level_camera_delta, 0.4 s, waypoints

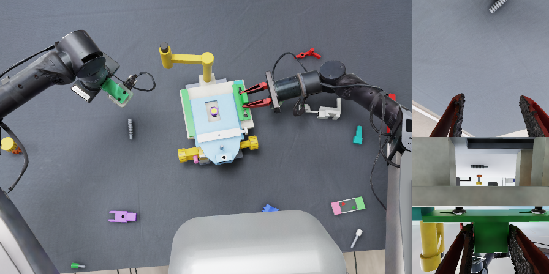R 111 913 356, -95 26 -18, 18 -1 -98, 27. L -257 807 351, -15 98 17, -59 5 -81, 51. Camera 1035, 0 97 26, 100 0 0

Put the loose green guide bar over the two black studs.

R500506500500500500473 L500500500500500500499
